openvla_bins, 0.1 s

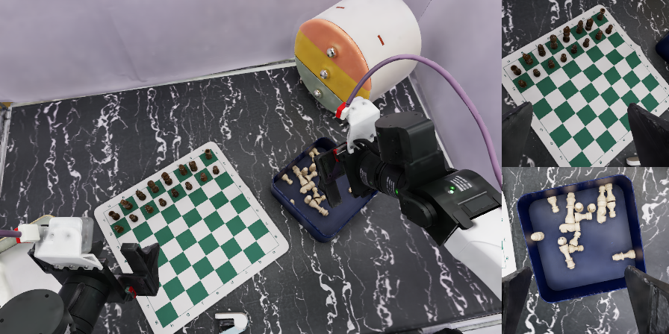R 174 8 626, -34 -24 91, 86 -46 20, 92. L -198 125 514, 10 -65 75, 99 -2 -15, 93. Camera 754, 0 -40 -92

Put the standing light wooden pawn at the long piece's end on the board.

126 129 131 127 126 120 145 128 128 128 128 128 128 255
